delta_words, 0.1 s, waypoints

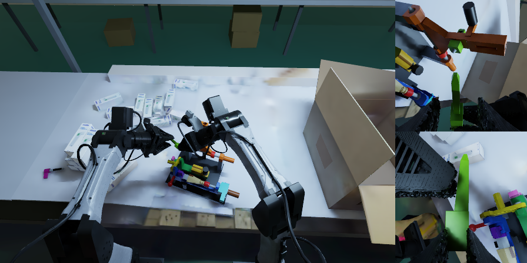R -59 599 408, -76 65 6, 51 54 67, 17. L -107 591 429, 73 56 39, 44 -83 35, 34. Camera 872, -1 78 62, 100 1 0

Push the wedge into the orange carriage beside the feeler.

R right 1 away 1 tipaway 0 close 17 L right 6 down 10 away 10 ccw 1 close 1
